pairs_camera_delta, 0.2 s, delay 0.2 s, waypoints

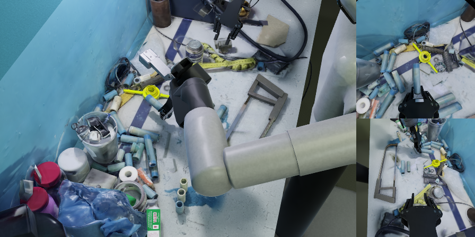R 144 -261 1351, -33 88 34, -84 -44 33, 33. L -33 -17 1282, -24 37 90, 71 -57 42, 24. Camera 1090, 0 -59 -81

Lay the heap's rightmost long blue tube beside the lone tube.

R: position x=-1 y=+0 z=+0 rotation rx=+0.5 ry=+0.1 rz=+0.0 grip=+1 | L: position x=+15 y=-7 z=-1 rotation rx=+0.3 ry=+11.2 rz=+14.8 grip=-11
